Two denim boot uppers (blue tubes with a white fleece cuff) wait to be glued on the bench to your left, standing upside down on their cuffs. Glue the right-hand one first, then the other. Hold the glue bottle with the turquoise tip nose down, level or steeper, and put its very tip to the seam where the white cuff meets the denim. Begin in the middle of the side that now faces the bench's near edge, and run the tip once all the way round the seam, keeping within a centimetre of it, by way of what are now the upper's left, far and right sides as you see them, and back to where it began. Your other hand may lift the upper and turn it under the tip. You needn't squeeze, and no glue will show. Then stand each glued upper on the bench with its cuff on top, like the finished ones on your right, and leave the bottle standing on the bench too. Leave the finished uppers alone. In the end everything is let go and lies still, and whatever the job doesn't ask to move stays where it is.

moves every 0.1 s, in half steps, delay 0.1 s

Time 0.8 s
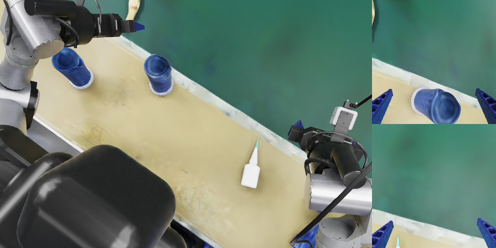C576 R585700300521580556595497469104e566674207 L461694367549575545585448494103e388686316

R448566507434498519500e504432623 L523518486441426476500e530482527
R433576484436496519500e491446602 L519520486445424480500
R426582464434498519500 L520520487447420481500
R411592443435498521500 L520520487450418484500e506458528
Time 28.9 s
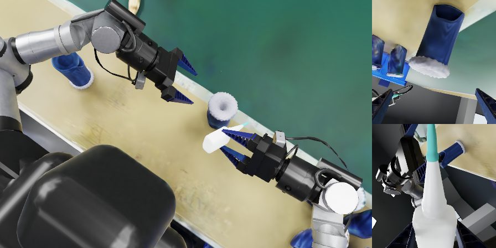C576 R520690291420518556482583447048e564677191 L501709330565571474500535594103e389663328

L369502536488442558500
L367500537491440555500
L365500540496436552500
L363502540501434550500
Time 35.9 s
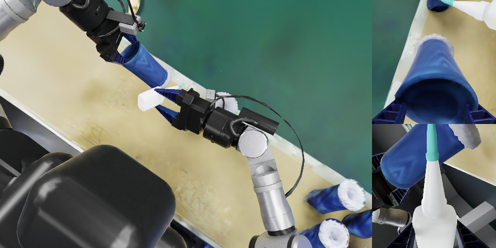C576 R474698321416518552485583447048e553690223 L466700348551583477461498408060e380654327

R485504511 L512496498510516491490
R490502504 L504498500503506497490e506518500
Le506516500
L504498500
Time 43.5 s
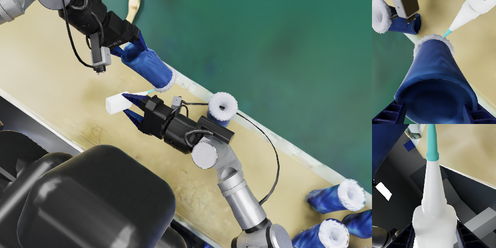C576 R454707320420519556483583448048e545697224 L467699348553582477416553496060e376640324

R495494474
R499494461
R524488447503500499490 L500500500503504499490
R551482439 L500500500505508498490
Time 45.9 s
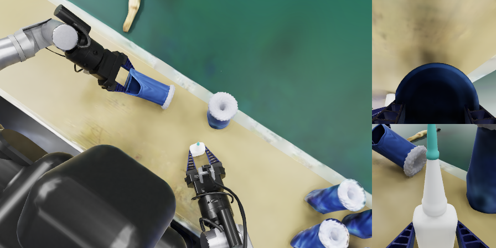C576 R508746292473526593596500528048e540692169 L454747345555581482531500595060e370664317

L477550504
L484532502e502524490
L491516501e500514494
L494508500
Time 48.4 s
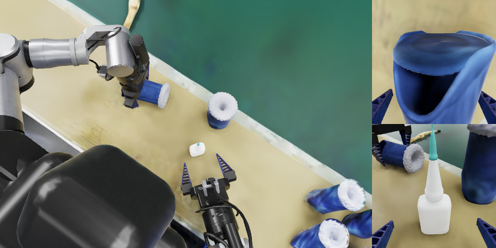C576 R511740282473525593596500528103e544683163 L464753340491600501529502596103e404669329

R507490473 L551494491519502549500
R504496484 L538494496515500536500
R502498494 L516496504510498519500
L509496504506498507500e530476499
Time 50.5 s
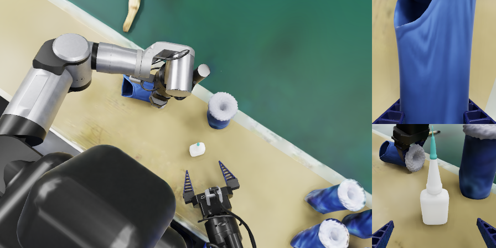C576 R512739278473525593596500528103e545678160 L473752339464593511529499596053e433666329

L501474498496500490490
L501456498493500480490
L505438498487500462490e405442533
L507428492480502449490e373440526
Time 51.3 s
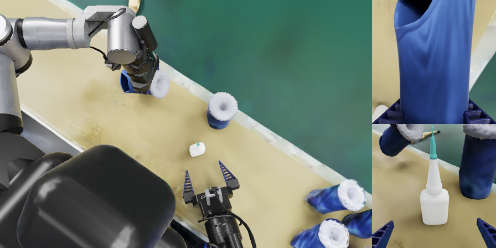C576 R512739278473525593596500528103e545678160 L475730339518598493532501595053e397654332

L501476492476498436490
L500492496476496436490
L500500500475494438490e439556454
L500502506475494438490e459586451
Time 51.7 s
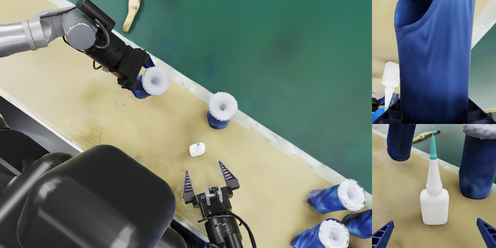C576 R512739278473525593596500528103e545678160 L476725337564573477536499593053e376658323

L502502505476494443490
L501506509478492452490
L503512508485494468490
L503520508490494483490
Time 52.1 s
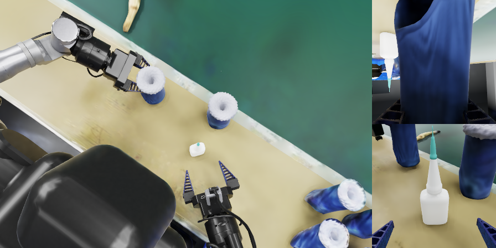C576 R512739278473525593596500528103e545678160 L476726337584546470535498594053e373673316

L506518507494496493490
L507518505
L507512503
L508504501
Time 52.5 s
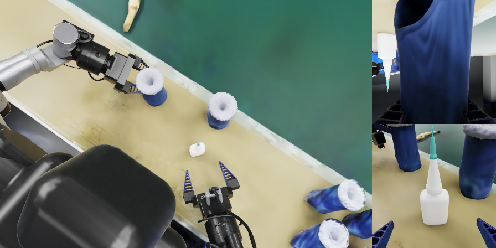C576 R512739278473525593596500528103e545678160 L476730338586541470533499594053e375678314

L508500501
L507500503
L506500502
L506498502
L508498501
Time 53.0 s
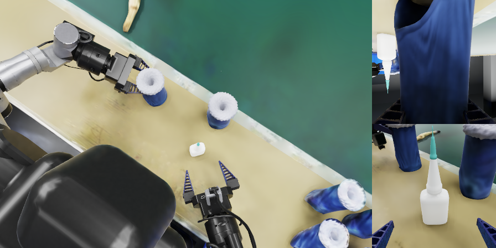C576 R512739278473525593596500528103e545678160 L476730338586541470533500594053e375679314

L506498502
hold
hold
hold
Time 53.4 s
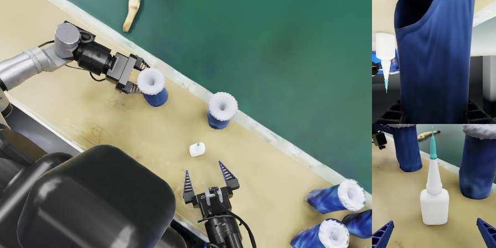C576 R512739278473525593596500528103e545678160 L476730338586540470533500594053e376679314

hold
L500500500500500500540
L500500500500500500540
L500500500500500500540
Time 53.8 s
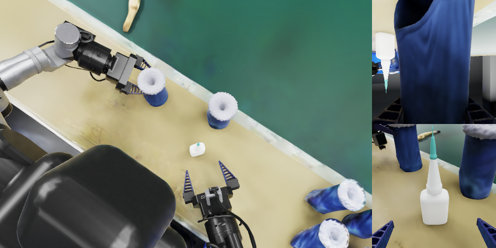C576 R512739278473525593596500528103e545678160 L477730338586540470533500594079e376678314

L500500500500500500525
L490492504500500500510
L480486507
L453470515
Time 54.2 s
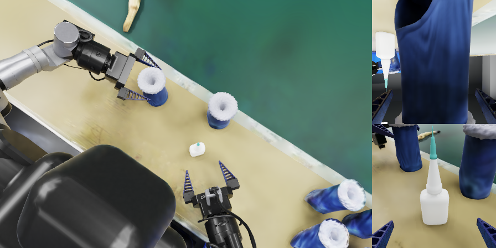C576 R512739278473525593596500528103e545678160 L475728339586540470533500595103e374676314

L432458520
L428454525
L433458522
L455474514
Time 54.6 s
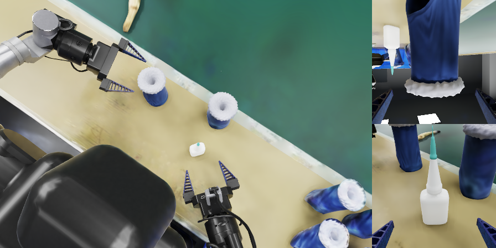C576 R512739278473525593596500528103e545678160 L463720343586540470533500594103e370671314

L475488509
L489496500
L496498500
hold
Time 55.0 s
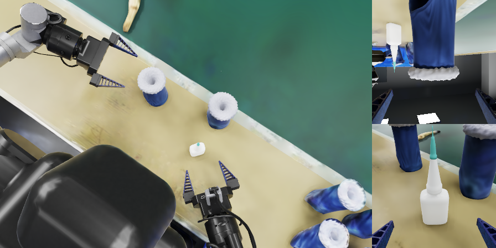C576 R512739278473525593596500528103e545678160 L458717345586541470533500595103e368668313

hold
hold
hold
hold
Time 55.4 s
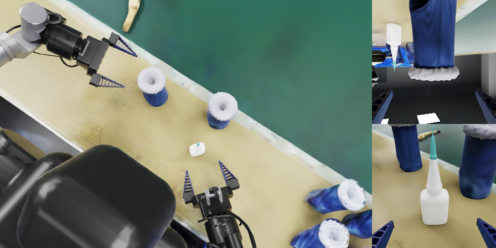C576 R512739278473525593596500528103e545678160 L458718345586541470533500595103e368668313

hold
hold
hold
hold
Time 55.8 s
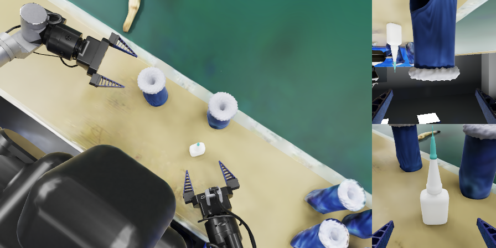C576 R512739278473525593596500528103e545678160 L458718345586541470533500595103e368668313

hold
hold
hold
hold
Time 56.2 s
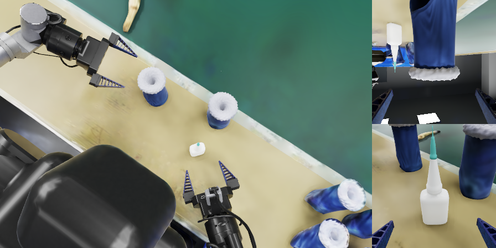C576 R512739278473525593596500528103e545678160 L458718345586540470533500594103e368668313

done
